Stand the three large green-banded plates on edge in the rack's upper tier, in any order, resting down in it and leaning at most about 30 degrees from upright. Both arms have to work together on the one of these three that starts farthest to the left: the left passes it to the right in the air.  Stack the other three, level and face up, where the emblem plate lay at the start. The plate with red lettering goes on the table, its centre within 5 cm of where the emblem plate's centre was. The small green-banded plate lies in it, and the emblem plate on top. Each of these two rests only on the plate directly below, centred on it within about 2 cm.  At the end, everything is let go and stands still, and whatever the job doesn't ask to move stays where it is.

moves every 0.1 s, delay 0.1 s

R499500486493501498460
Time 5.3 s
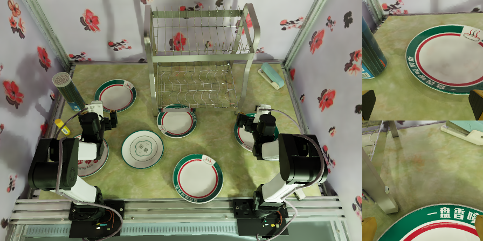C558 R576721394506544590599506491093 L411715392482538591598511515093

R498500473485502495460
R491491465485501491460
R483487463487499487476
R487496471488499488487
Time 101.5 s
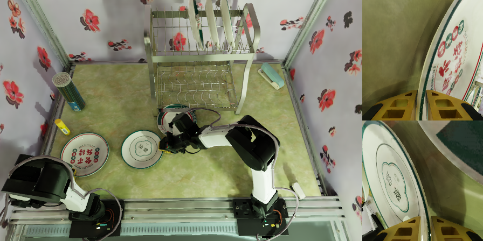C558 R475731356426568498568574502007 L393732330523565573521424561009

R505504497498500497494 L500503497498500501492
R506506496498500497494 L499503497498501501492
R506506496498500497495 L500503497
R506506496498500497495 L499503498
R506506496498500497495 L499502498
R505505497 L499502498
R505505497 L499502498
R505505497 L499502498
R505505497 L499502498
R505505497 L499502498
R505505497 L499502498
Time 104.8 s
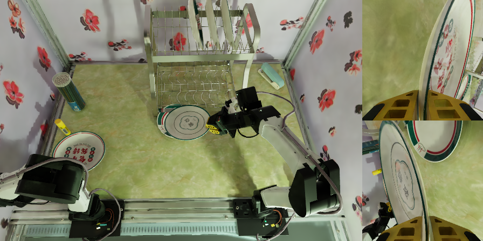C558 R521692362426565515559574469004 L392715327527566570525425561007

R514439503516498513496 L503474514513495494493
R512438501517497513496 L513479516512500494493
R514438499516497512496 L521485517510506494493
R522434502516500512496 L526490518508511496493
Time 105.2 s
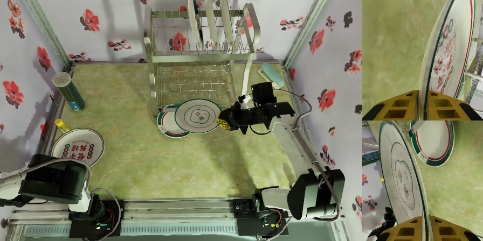C558 R530685364426564521556575465004 L393711327527563573524422558007

R514440502517499511496 L522493515508509496493
R512441502519499511496 L522495514507508496493
R513442503519499510496 L524497513506508495493
R519436508521502510496 L529498514506511495493
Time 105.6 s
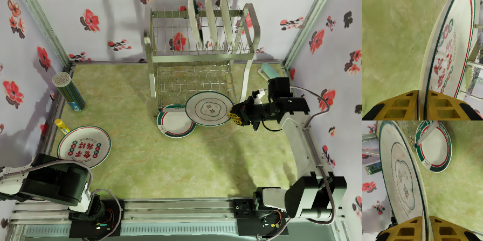C558 R541677366428563528551576461004 L398710330536562570531421553007

R515438509522501509496 L526498512506509495493
R502449504520497508496 L531499513505511494493
R493459498517494508496 L537500514505514493493
R490463497516493508496 L542500516504517493493
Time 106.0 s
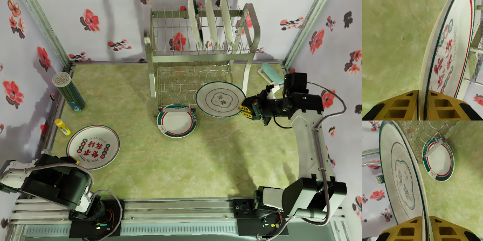C558 R548670369430561537548578461004 L405710333546562564539421548007

R490463499517493508496 L540500517504517493493
R490462500517493508496 L537502521503514494493
R490462500518493508496 L536505526503511495493
R491464500517494508496 L536508526503506497493
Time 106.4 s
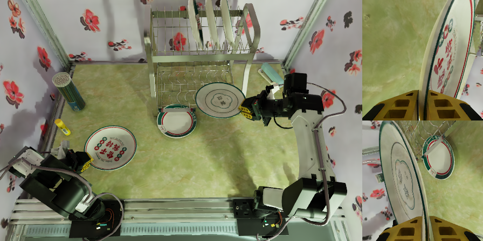C558 R548670369430561536548579461004 L416711336560561552547421539007

R492470501514495507496 L536509526504502497493
R493479502510496506496 L532510525506498497493
R495489503505497504496 L527510526508497496493
R497496502502498502496 L517506525508495495493
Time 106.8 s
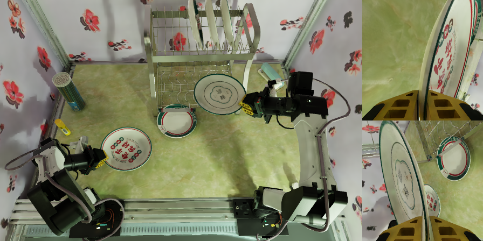C558 R546661368425552541545585474004 L430716339565564541554423534007

R499499501 L513504521508496494494
L511502516508498494493
R500502501 L513502512508500494493
R500503501 L513500510509501495493
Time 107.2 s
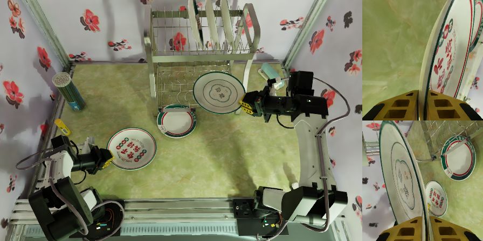C558 R545660368424550541544587476004 L434719341564564542553424537007

R500503501 L512499510509502495493
R500503501 L511498510509502495493
R500503501 L511499510509502495493
R500502501 L512499509509502495493
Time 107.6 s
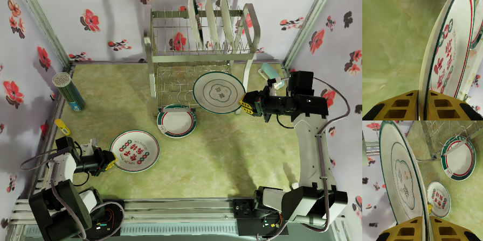C558 R545660368424550541544587476004 L436722340565564540553424537007

R500502501 L511499510509502495493
R500503501 L509496511509502495493
R501502501 L506495513509501495493
R501502501 L506494513509501495493
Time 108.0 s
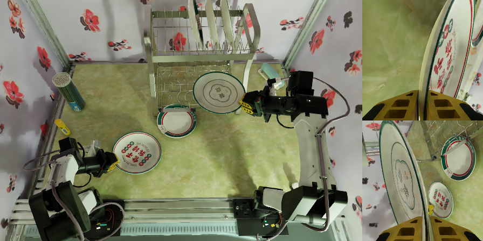C558 R545660369424550541544587476004 L438723339566564539553423536007

L506494512509501495493
L506494512509501495493
L506494512509501495493
L505494511508501496493
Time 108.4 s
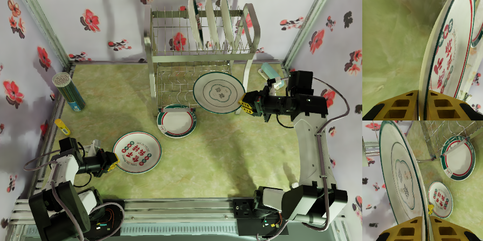C558 R545660369424550540544587476004 L438723339567563539552423536007

L503494511508500497493
L501495509507500498493
L499497507505500499493
L499498505504500500493
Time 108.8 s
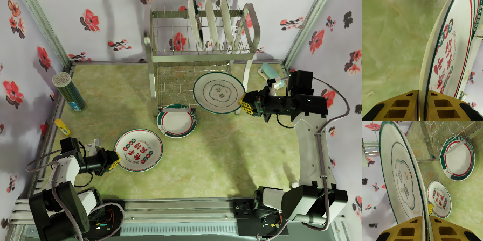C558 R546661369424550541544586475004 L440722341569559542550420533007

L499499503
hold
hold
hold
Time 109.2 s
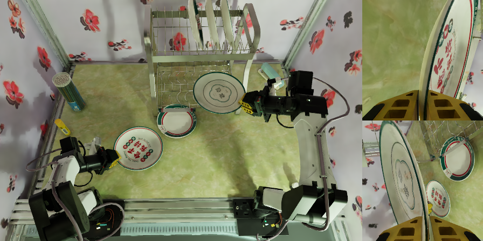C558 R546661369424551541544586475004 L440721342569558544549418529007

hold
L499503502501500501493
L498505504503500501493
L498508504503501501493
L498510504
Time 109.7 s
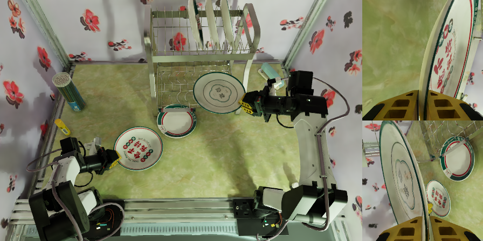C558 R546661369424551541544586475004 L440722342569557544550418529007

L499510504
L499509504503501501493
L499509503504501500493
L499509503503501500493
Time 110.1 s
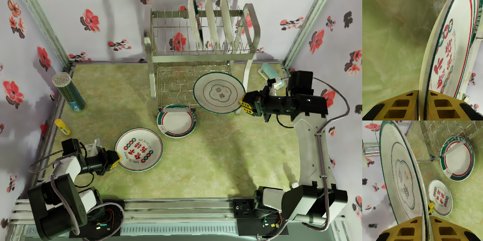C558 R546661369424551541544586475004 L439726343569557544550418529007

L500509502503501500493
L499508502503501501493
L499508502503501501493
L500508501
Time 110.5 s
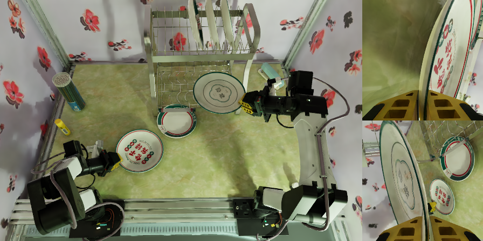C558 R546661369424551541544586475004 L440729342570557544549418529007

L500507500501501500493
L500505499
L500504499
L500503499
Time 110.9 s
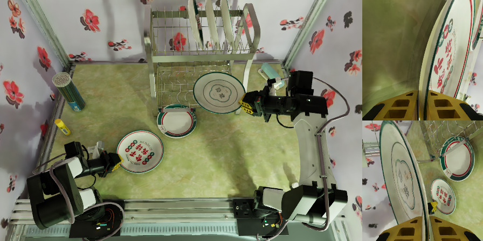C558 R546661369424551541544586475004 L440730342570556544548417528007

L498502498500501501514
L496501497500500501509
L493501495499501501507
L490504494498500503500
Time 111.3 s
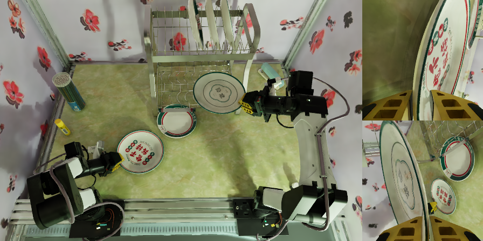C558 R546661369424551541544586475004 L440729343572553545547415525017

L487505491497500503500
L486504489497501504500
L488502479494505504513
L493502468491510505513
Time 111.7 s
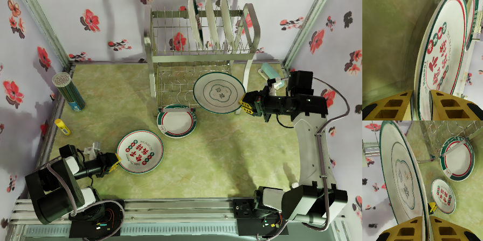C558 R546661369424551541544586475004 L438729342571551548545414525016

L489500476491511510508
L484498487492512515500
L485498496493514521500
L489500499493516525500
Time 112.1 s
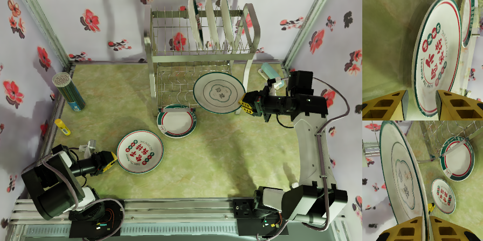C558 R546661369424551541544586475004 L433725342571553546552416518029

L497502498493518527500
L499502500493517528500
L498502503494515529500
L498502505495513530500
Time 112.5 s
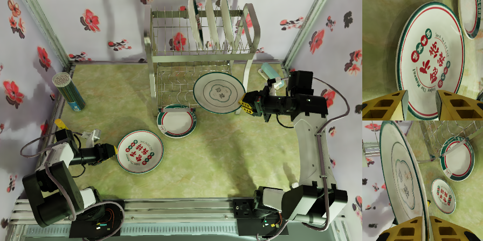C558 R546661369424551541544586475004 L435721347567564537569427500029

L499502507496511531500
L499502510498510532500
L499502513501509533500
L499502516503508534500
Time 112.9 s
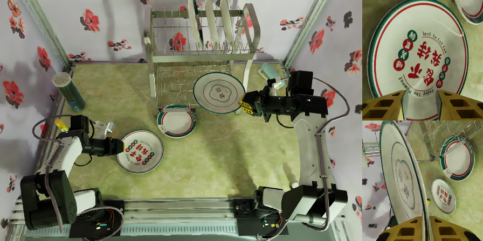C558 R546661369424551541544586475004 L442718350560575526580442484029

L500502518505507535500
L501501522508507535500
L502503524509506535500
L503504526510506535500
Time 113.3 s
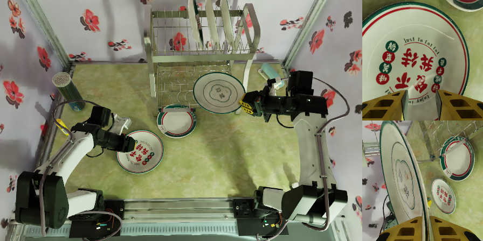C558 R546661369424551541544586475004 L451716352548585521585461465029

L504503526512505535500
L505501528515506535500
L506500528517506534500
L507499529518506534500
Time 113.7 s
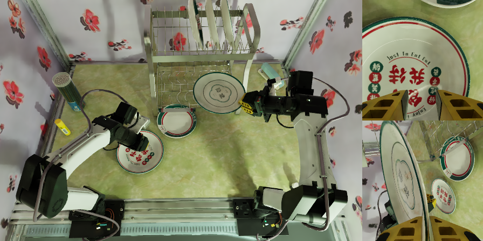C558 R546661369424551541544586475004 L462716354532593520584482448029

L508498529519506534500
L508497529520506533500
L507496528521506533500
L506495526521507533500
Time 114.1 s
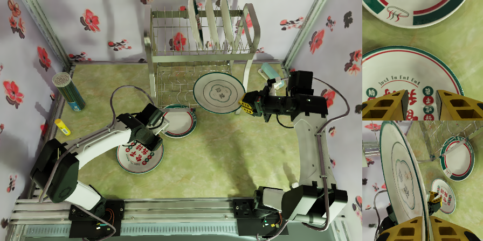C558 R546661369424551541544586475004 L473717358517595526576504435029

L506493524522508533500
L506491523522509534500
L505490521523509534500
L506489521524510534500
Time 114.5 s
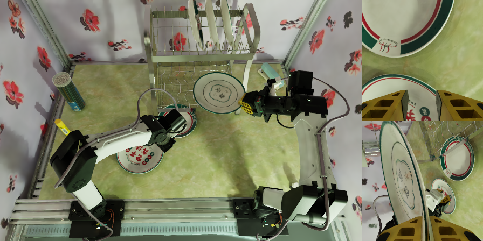C558 R546661369424551541544586475004 L485717360505593537564525427029

L506488519525510534500
L508486519526511534500
L511487520527511532500
L511488520527510530500
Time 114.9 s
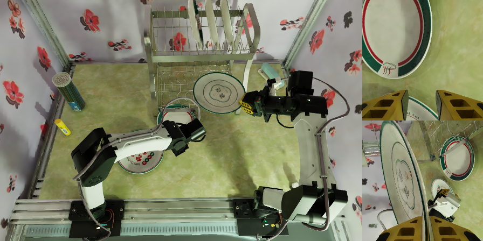C558 R546661369424551541544586475004 L495718361495587549546546424029

L503487520525507525500
L497493519521504522500
L493497519519502519500
L493500518517501517500
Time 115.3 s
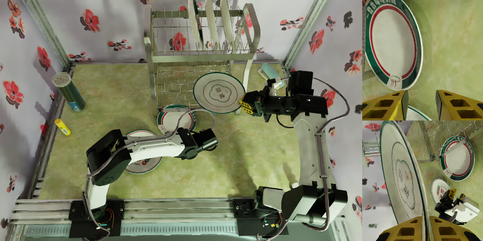C558 R546661369424551541544586475004 L501719361490581558532558425029

L494500516516501515500
L495497516516501513500
L495496516516501512500
L494497516516501512500
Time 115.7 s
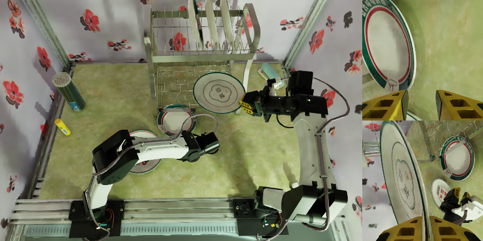C558 R546661369424551541544586475004 L502723361487579559526561425029

L494498515515500513500
L492499514515500513500
L491498514515500513500
L491493515515500512500
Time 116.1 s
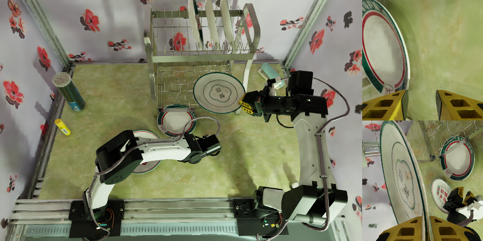C558 R546661369424551541544586475004 L503726361487579560524561425029

L490491515515499512500
L488491515515499512500
L488491515514499512500
L489491515514499512500
L488491515514499512500
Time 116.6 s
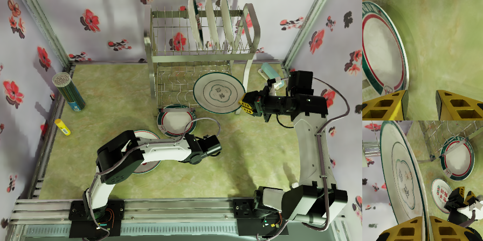C558 R546661369424551541544586475004 L504726361487578561523562425029

L489490514514499511500
L491486514513499508500
L493485513512498506500
L494486511511498505500
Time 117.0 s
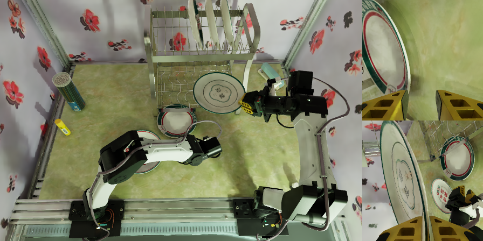C558 R546661369424551541544586475004 L502727362483575564519566427029

L495489509509498504500
L495492506506499503500
L495495504504499502500
L496497502
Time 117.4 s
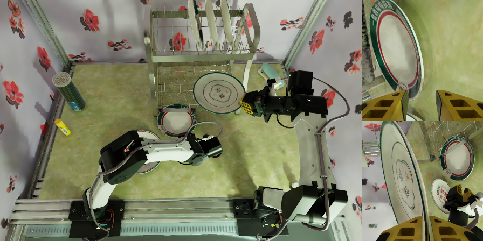C558 R546661369424551541544586475004 L502725364481570569518571432029

L497499501
hold
hold
hold
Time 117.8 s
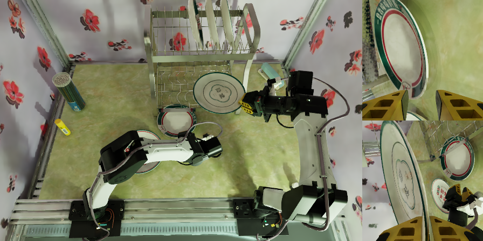C558 R546661369424551541544586475004 L501724365480568570518573434029

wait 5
L502505505
L505509511500501499500
L505514515
L505518517
L501520516
L498520512499499500500
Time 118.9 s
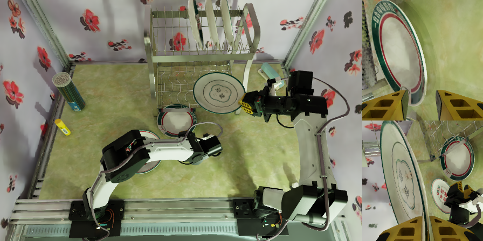C558 R546661369424551541544586475004 L502726367480568571516573434029

L500515507
L502510505
L502506505
L503505505
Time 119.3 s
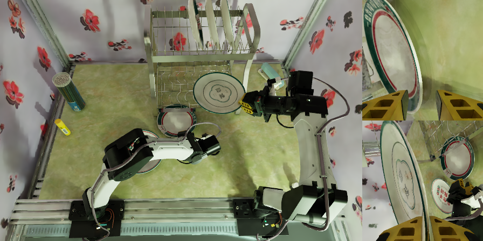C558 R546661369424551541544586475004 L501729368479568570515573434029

L503505509
L502505512500501498500
L503503510
L503502509
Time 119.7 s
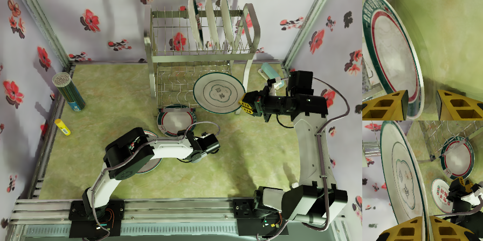C558 R546661369424551541544586475004 L500730371479568570516573434029

L502503507
L500504507499500498500
L499507505498499499494
L498509503498499499494
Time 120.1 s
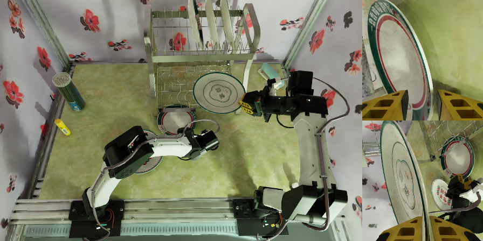C558 R546661369424551541544586475004 L500730373480567571516574435028

L499509501498500499491
L501507500498501499494
L501506500
L501505500
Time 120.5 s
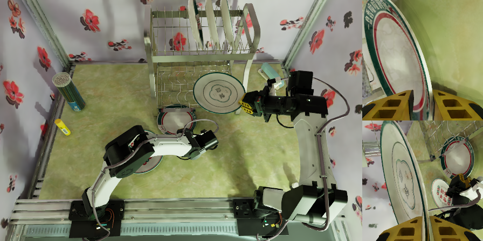C558 R546661369424551541544586475004 L500731374479567571516574435019

L501505499
L501504499
L501504499498500499481
L500503500499500499481
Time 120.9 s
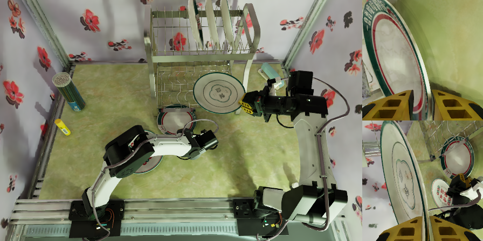C558 R546661369424551541544586475004 L500732374480568570516573434013

L500502500500500500492
L500502500499500500492
L500502499499500500492
L500502499
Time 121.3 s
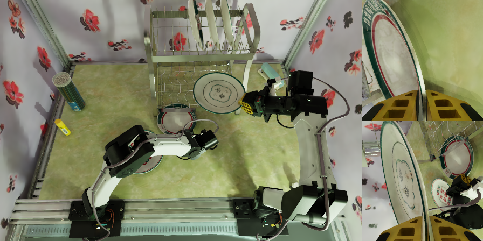C558 R546661369424551541544586475004 L500732374480568571517573434008

L500502499
L499502499
L500502499
L500502499
L500502499
L500502499
L499502499
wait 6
L498500487501497502492
L496498475502493503492
L500496462503493503492
L502493451504495505493
L504490452503497505493
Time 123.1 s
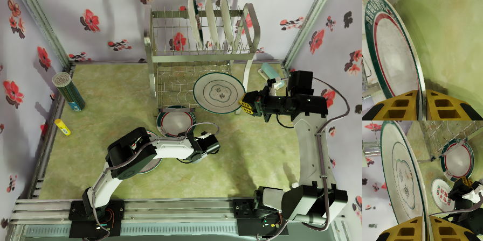C558 R546661369424551541544586475004 L500732371478566572520575437008

L507483455504499506493
L509477457506500508493
L508475461506501508493
L507459467508503509494
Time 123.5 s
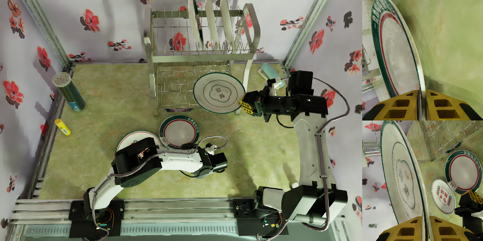C558 R546661369424551541544586475004 L505731357475563574517578440007

L506442476511503508494
L510428487513503503494
L514419495515503498495
L509431501515502498495
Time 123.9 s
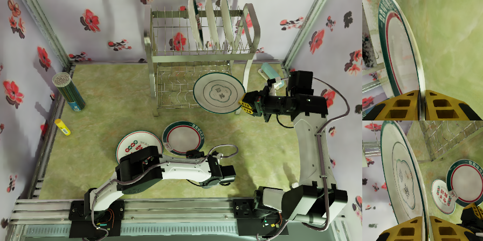C558 R546661369424551541544586475004 L509723348474562574513578439006

L503442503514502499495
L499451504514502500495
L500454504514503500495
L488455500513500498495
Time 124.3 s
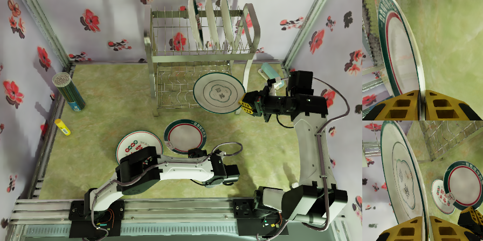C558 R546661369424551541544586475004 L509719347473561574513579440006

L474457496512497496495
L464459494511495495495
L456463492509494497495
L456469491507495498495
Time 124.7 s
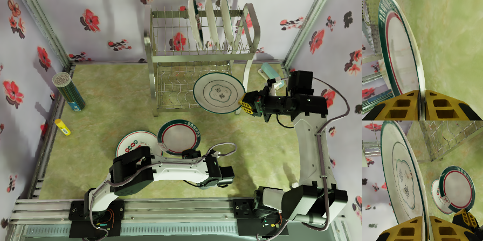C558 R546661369424551541544586475004 L502716345471561574518579442006

L457473491506495499495
L455475491505496499495
L455475491505496497495
L464475494506497497495
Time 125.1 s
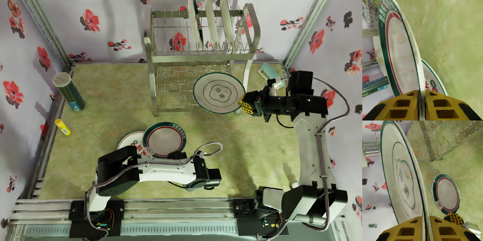C558 R546661369424551541544586475004 L489714341466562571524578443006

L467483495506499496495
L468491496506500496495
L469495496506501496495
L479495498506502496495
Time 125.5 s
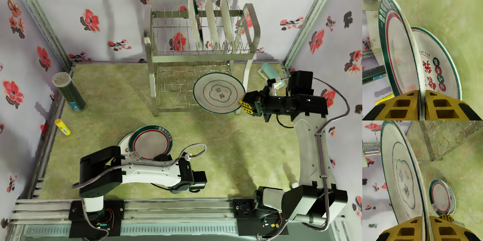C558 R546661369424551541544586475004 L476715338463563568526577442006

L487495501507503496495
L489495502507503498495
L491494502507503499495
L493491503507503499495
